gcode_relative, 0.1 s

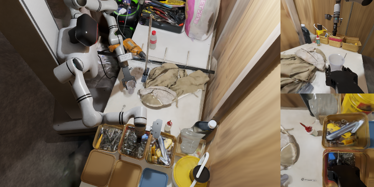R 309 -472 108, 0 0 -100, -29 -96 0, 16. L 270 -106 56, 22 -85 -47, -97 -25 0, 52. Camera 286 -801 1327, 3 45 -89, 100 -7 0

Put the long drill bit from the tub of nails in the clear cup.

T1 G91 G1 X-0.5 Y-0.1 Z-0.4 A0.0 B0.0 C0.0 S15.0
T2 G91 G1 X0.0 Y0.0 Z0.0 A0.0 B0.0 C0.0 S45.9
